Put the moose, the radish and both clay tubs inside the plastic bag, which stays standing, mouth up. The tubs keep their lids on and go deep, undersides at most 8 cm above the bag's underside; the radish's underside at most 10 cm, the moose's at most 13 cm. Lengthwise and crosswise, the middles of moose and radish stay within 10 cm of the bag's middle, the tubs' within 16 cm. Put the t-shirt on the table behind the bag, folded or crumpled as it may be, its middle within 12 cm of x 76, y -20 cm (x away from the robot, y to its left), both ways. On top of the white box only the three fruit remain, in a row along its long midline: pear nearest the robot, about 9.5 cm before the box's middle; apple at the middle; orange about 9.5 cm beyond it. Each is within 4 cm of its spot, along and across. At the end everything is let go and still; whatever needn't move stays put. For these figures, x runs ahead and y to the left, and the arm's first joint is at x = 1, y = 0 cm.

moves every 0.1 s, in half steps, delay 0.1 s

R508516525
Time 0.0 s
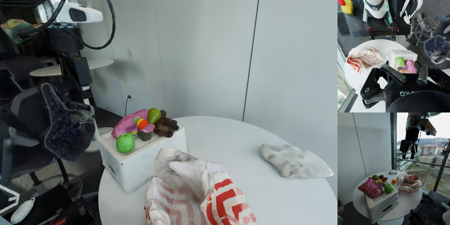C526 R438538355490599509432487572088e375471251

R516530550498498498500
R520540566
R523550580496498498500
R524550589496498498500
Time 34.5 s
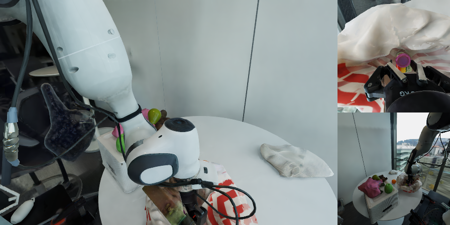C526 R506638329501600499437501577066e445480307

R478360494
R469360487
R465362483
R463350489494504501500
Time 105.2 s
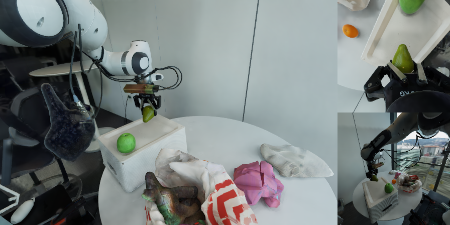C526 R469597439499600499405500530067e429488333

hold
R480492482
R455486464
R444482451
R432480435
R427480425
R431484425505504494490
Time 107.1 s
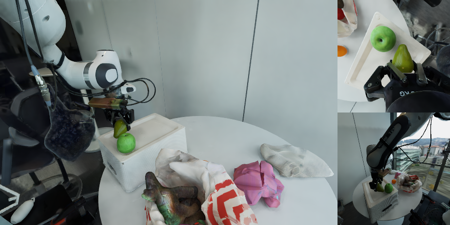C526 R438603414498600498404498528067e417472317

R499528492503504494490
R501528494505504494490
R503524494505504494490
R503524494503504494490
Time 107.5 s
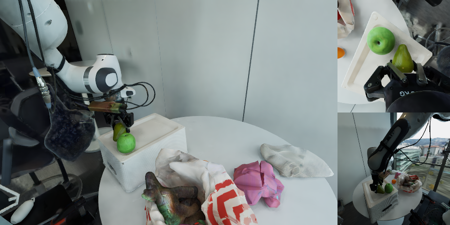C526 R437606413497600499404497528067e417473318

R505522492503504492490
R505524494503504492490
R507522495503504492490
R507516495503504492514
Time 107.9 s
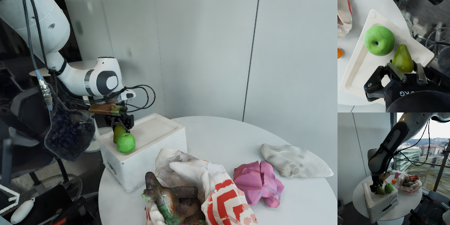C526 R437608413497600499404497528067e418474319

R507510495503504492513
R507506495503504492513
R505504494503504492508
R505504494503504492500
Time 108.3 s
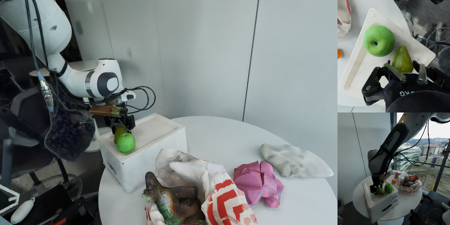C526 R437610413497600499404498529080e418474320

R503504492503502494500
R501502492
R501498492
R503496494
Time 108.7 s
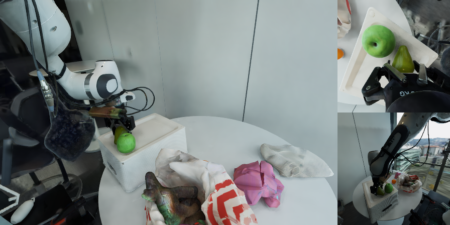C526 R438611413499600500404500530079e418474321

R502494496
R500492496
R500494498
R498496498
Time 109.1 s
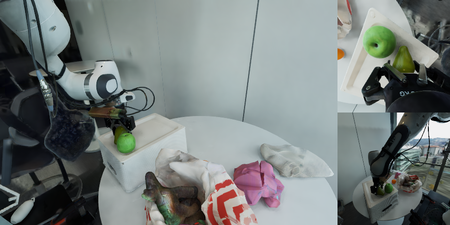C526 R438610413500600500405500530079e417474320

hold
hold
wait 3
R500458498500496500500
R502416498500492500500
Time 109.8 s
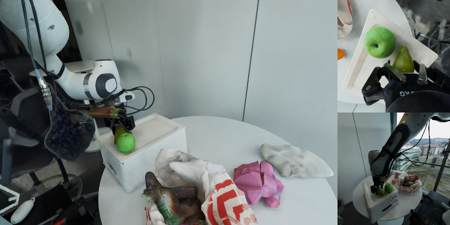C526 R438610412500600500405500530079e417473319

R508382479498484502509
R512362461498478502509
R518382437498478504507
R521414426497480506500
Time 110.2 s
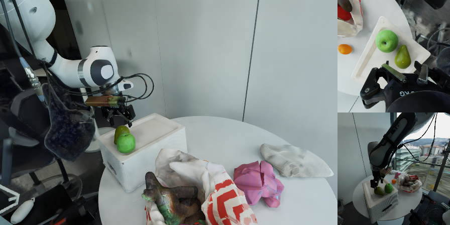C526 R440595411502600501403502524089e413469311

R517446419497482506500
R510472439497486506500
R507486446497488506500
R506494454499490506500
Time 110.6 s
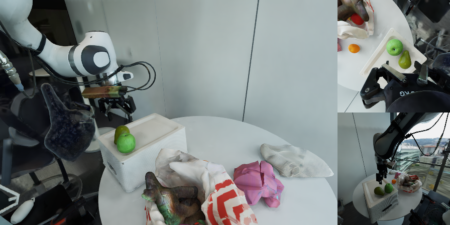C526 R444586402503600501402503517088e408465301

R508496457499490506500
R509494463499492506500
R509494469499492506500
R506492474501494506500
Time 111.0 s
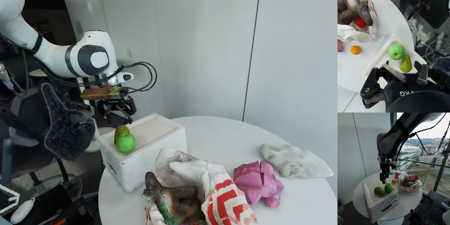C526 R445586396503600500401503514088e407464297

R504494476501494506500
R504494478501494506500
R506494478501494506500
R503494484501494506500
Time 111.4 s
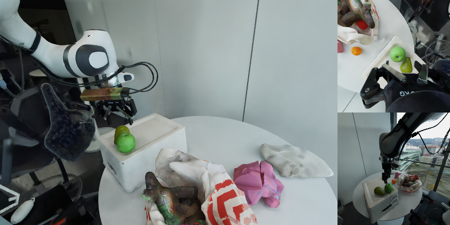C526 R446586393502600500401502513088e406463295

R503494490502496504500
R500496496502496504500
R500496498502496504500
R500496498502496504500
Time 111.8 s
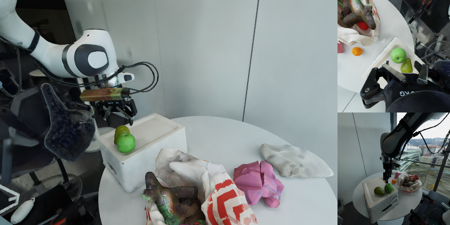C526 R447585391502600500401502512088e405463294

R500496500502496504500
hold
hold
hold
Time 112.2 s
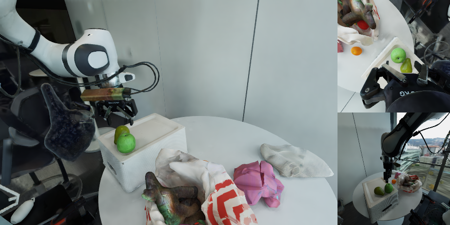C526 R447585391501600500401501511088e405463294

hold
hold
hold
hold
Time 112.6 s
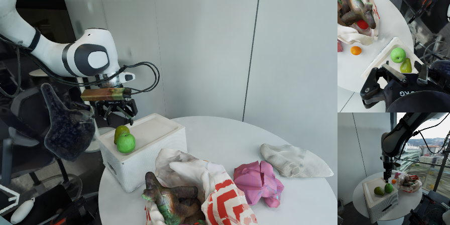C526 R447585391500600501401500510088e405463294

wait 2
R504530500
R506560503
R508572505
R513590513
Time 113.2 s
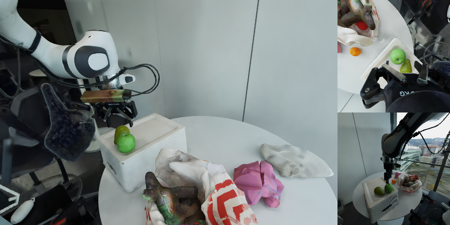C526 R447587390500600500401500510088e406463295

R516600518
R516594520
R514584517
R513574515
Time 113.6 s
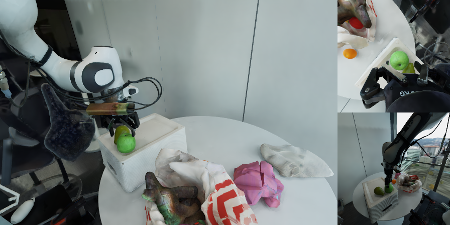C526 R447597390498600500401498511088e410465300

R511566515
R511548513500502496460
R511534513500502496460
R511522513503502494460
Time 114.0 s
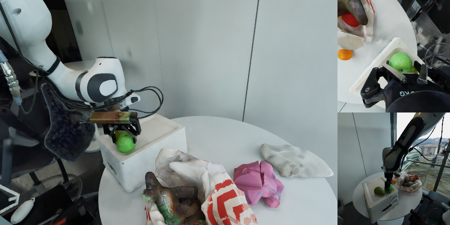C526 R447606391497600499400498509082e413467306

R513516515503502494460
R511518513503502494460
R511516511503502494460
R509518511500502496460
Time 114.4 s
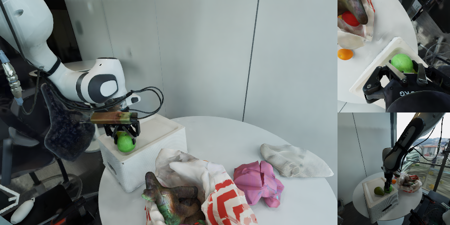C526 R448606391499600500400499510073e414467306

R505518507
R502518504
R502518504
R502518504
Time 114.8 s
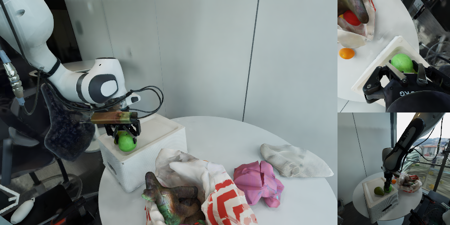C526 R448606392500600500401500510073e414467306

R502490502
R502462502
R500434502
R500410500
R496418496
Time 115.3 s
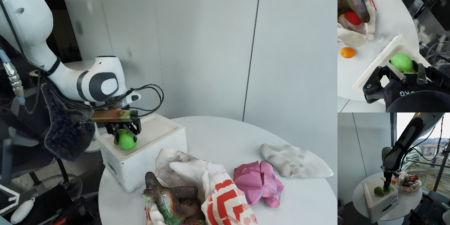C526 R449605393500600501401500510073e414467306

R493436493
R489460491
R487476491
R485482491
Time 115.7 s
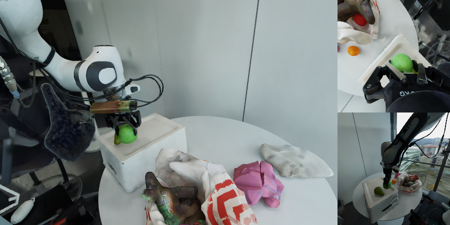C526 R450597393502600501401502510073e411465302

R485482491
R489482493
R490484497
R494488499
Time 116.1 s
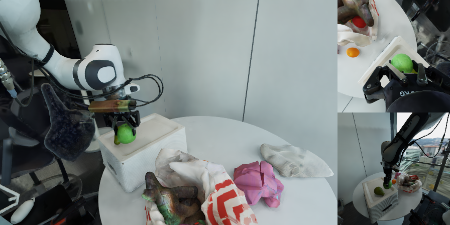C526 R449596392500600499401500512073e410465301

R496496500
hold
R500504500
R502506500
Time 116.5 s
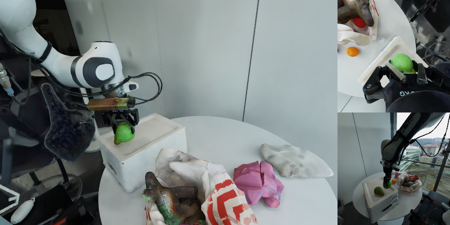C526 R448594392500600500401500510073e409465300

R502506500
R502504500
R502504500
R502504500
R502504500
R502504500
R512498527500506500490
R521488556500510500490
R526484571502514500490
R530488587500518500490
R533496595498520500490
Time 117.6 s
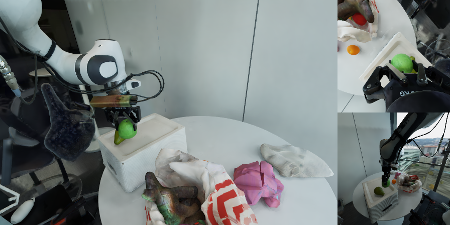C526 R450593398500600501401499513073e411466303

R532500591496520500490
R535508596496520498490
R541514600496522498490
R538516592496520496490
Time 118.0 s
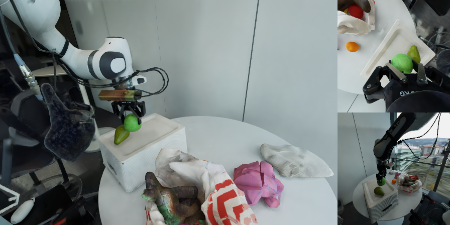C526 R454592409498600502402498521073e416469310

R533536575496520496490
R527552557496520496490
R522558542496518496490
R519554534496516496490
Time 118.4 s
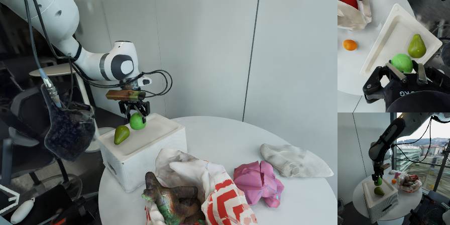C526 R457597418497600500404497529073e421474319

R517536532501514494490
R516528528503510492490
R514522523503508492490
R514522519503506492490
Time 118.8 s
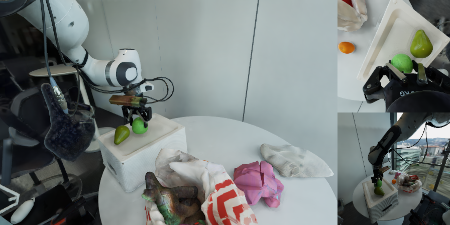C526 R457603420497600499406497533073e423478323

R512518519503506492490
R512518519503506492490
R512518519503506492490
R512520519503504492490
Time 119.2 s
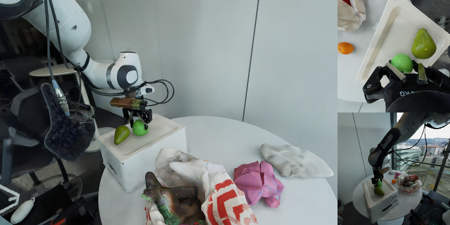C526 R458606420497600499406498534073e424479324

R512518519503504494490
R512518517503504494515
R510518517503504494515
R510518517503504494515
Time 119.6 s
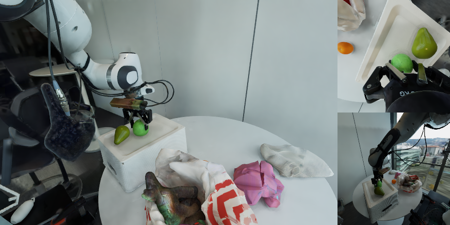C526 R458606420497600499406498534076e424479325

R510516517503504494510
R512510517503504494500
R509504515503504494500
R505500511
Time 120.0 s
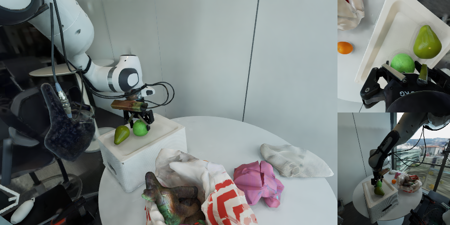C526 R459609421498600499406499535088e425480326

R502498504
hold
hold
hold
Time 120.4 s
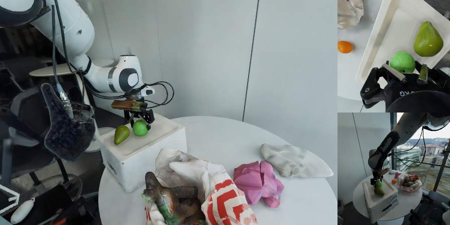C526 R459609423500600500407500536088e425481326

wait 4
R502454496498500502500
R504408496
R524376482495502506500
R539360467493504507500
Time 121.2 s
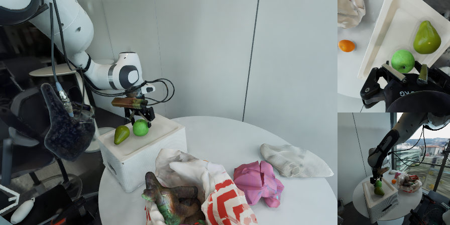C526 R460604424501600500407501536088e424480325

R557388453493504509500
R567424446493502511500
R563458448493498513500
R563482450495498514500
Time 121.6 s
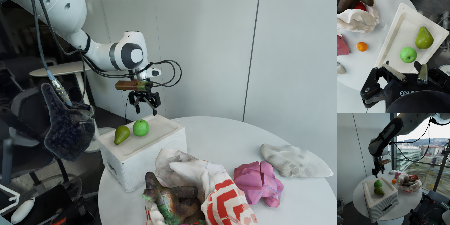C526 R471587419501600498408502540088e423475319

R565492454495498514500
R560496459495498514500
R562498461497496514500
R566500464497496514500
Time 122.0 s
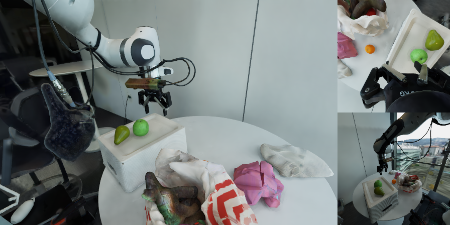C526 R483586411500600495409502541088e426475317

R563502466497496514500
R567502466497498514500
R569502466497498514500
R565502470499498514500
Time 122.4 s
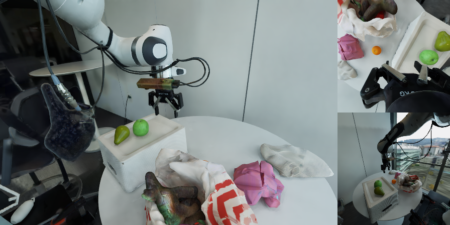C526 R495586405499600493409501542088e430477317

R567502470499496514500
R569502468499496516500
R565502470499496516500
R569502470499498514500
